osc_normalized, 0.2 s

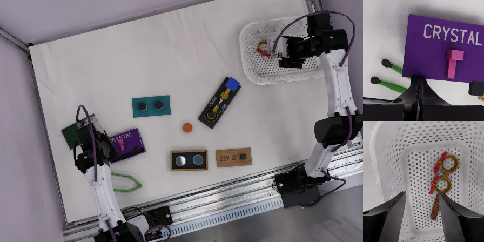R 442 -312 167, 20 52 -83, 97 -21 10, 41. L 280 353 101, 21 4 -98, 23 -97 1, 0. Camera 219 108 1322, 8 -2 -100, -26 -97 0

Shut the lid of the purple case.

[-0.042, 0.116, 0.042, -0.016, 0.011, 0.068, 0.04, -0.050, -0.003, -0.058, -0.001, 0.011, -0.002, 1.00]
